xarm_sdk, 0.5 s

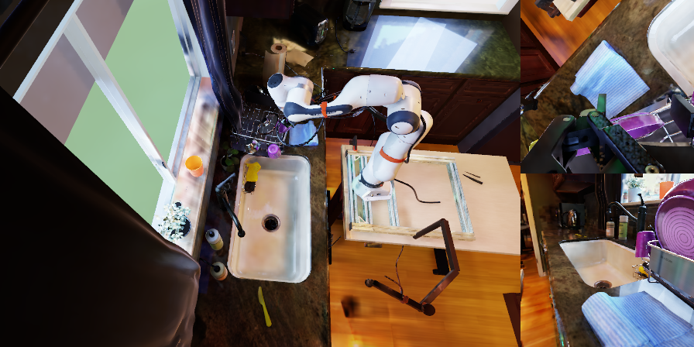R 434 -154 300, -36 -18 -91, 61 70 -38, 64. Camera 518 752 1428, 5 -46 -89, -99 -11 0
arm.set_servo_cartesian([433.7, -153.8, 300.0, -157.4, -8.2, 135.7])
arm.set_gripper_position(616)

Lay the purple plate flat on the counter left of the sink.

arm.set_servo_cartesian([468.2, -240.9, 304.2, -140.8, -4.4, 96.1])
arm.set_gripper_position(453)
